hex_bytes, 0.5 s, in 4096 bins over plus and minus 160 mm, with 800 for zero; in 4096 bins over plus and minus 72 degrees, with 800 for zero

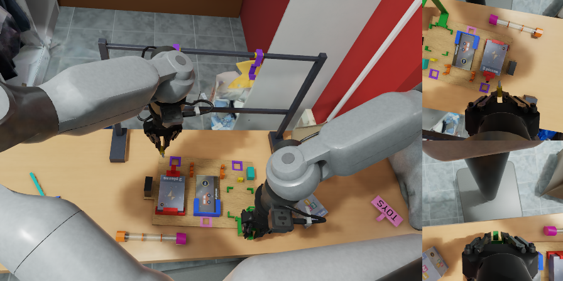R 210 778 236, 0 100 -9, -100 0 -1, 25. L -34 725 446, -3 100 1, -96 -2 -27, 12. Camera 873, 11 83 55, 99 -14 0

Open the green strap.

7FB7E973A7FE7FB80321A800800800800800800FF3
